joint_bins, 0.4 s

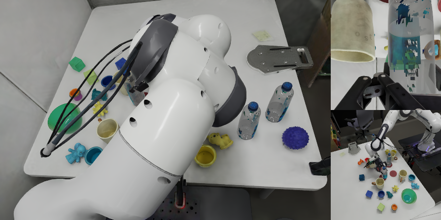R joints -41 67 44 -91 10 121 -119, 602 124 141, -23 79 -57, -97 -25 3, 62. Camera 16 -196 856, 53 18 -83, 8 -98 -17

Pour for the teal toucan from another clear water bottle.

129 131 127 131 127 128 128 65
